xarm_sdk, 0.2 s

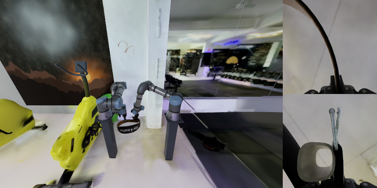R 422 83 297, 1 0 -100, 84 -54 1, 9. L 369 277 288, 0 0 -100, 93 37 0, 8. Camera -751 -82 1202, 94 5 -34, 5 -100 -2
right.set_servo_cartesian([421.9, 82.8, 296.6, 179.4, -0.1, 57.1])
right.set_gripper_position(90)
left.set_servo_cartesian([368.8, 277.0, 288.4, -180.0, -0.1, 111.4])
left.set_gripper_position(78)

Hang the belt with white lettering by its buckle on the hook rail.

right.set_servo_cartesian([429.5, 72.3, 316.5, 179.3, 0.0, 57.2])
right.set_gripper_position(3)
left.set_servo_cartesian([376.2, 266.3, 309.6, -180.1, 0.0, 111.4])
left.set_gripper_position(3)
